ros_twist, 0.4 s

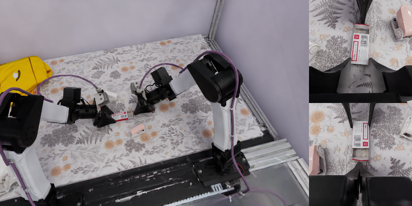R 316 -43 21, -1 90 -43, 100 0 -2, 0. L 318 59 22, 6 -91 -42, -100 -7 1, 37. Camera -194 5 795, 56 -15 -81, -25 -97 0

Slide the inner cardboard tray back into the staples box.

right_twist: {linear: {x: 0.000, y: 0.025, z: -0.001}, angular: {x: 0.00, y: 0.00, z: 0.00}}
right_gripper: {position: 0.000}
left_twist: {linear: {x: 0.000, y: 0.000, z: 0.000}, angular: {x: 0.00, y: 0.00, z: 0.00}}
left_gripper: {position: 0.034}
